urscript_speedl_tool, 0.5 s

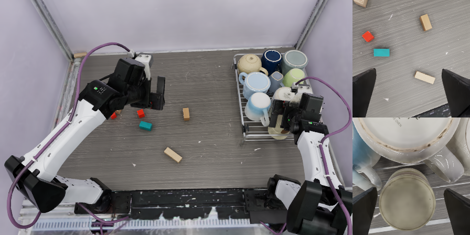R 369 823 448, 11 71 70, 99 0 -15, 89. L -118 672 457, 29 71 64, 95 -13 -28, 89. Camera 942, -4 87 50, 100 5 0

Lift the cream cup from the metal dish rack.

speedl(in_tool([0.000, -0.001, -0.001, -0.01, 0.00, 0.00]), a=5) # right
rq_move(118) # right
speedl(in_tool([0.000, 0.000, 0.000, 0.00, 0.00, 0.00]), a=5) # left
rq_move(0) # left
